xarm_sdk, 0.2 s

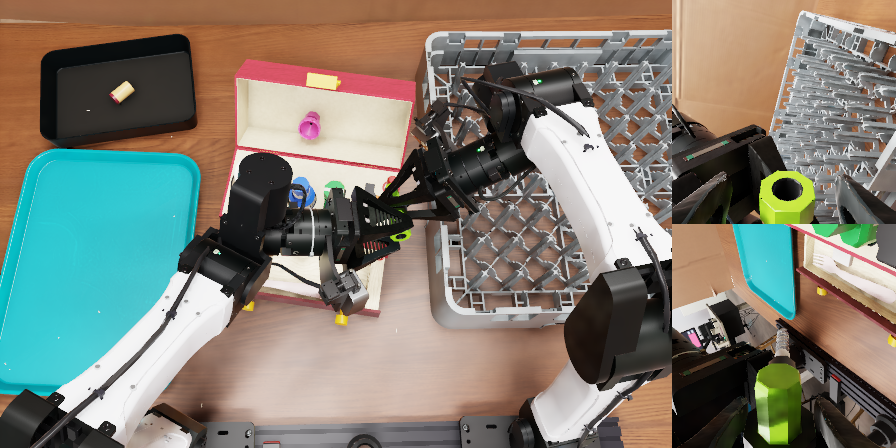R 291 -48 236, -23 83 -51, -14 -54 -83, 28. L 249 -46 249, 4 -97 -22, -24 20 -95, 48. Camera 32 36 907, 33 -1 -94, -2 -100 1
right.set_servo_cartesian([291.3, -48.5, 236.2, -121.3, 13.7, 7.1])
right.set_gripper_position(274)
left.set_servo_cartesian([248.8, -46.4, 249.2, -103.0, -12.8, -174.9])
left.set_gripper_position(466)

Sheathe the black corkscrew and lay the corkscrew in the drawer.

right.set_servo_cartesian([291.4, -48.5, 236.3, -121.3, 13.6, 7.1])
right.set_gripper_position(224)
left.set_servo_cartesian([251.3, -46.6, 249.4, -103.2, -12.8, -174.4])
left.set_gripper_position(475)
